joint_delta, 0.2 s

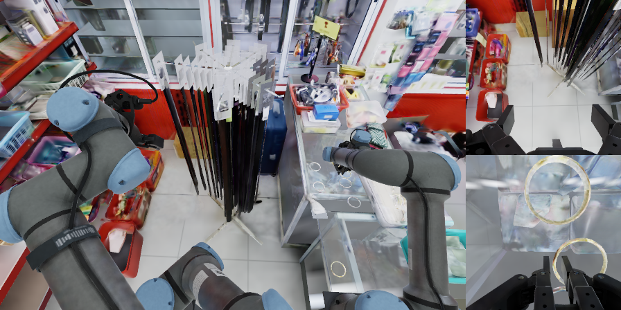R joints -96 -153 -72 -44 90 -6, 734 -514 14, 0 -1 -100, 0 -100 1, 16. L joints -45 -53 -110 -84 71 41, 372 370 632, 49 3 -87, -1 -100 -4, 87. Camera -64 76 1142, 63 4 -78, 5 -100 -1

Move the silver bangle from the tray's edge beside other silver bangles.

R500523483494500500504
